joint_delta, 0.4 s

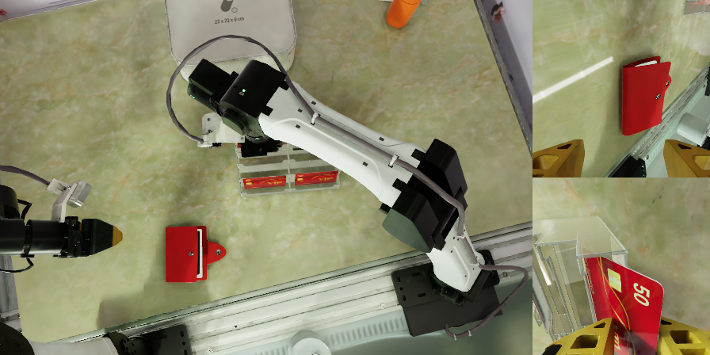R joints 43 129 117 -77 7 -38, 342 -21 100, 9 -7 -99, 98 -15 10, 21. L joints 22 105 62 -79 36 46, 222 293 86, -15 -70 -70, -13 -68 72, 50. Camera 144 17 808, 16 -4 -99, -23 -97 0

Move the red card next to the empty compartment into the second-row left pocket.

R498476481523499498501 L500500500500500500501
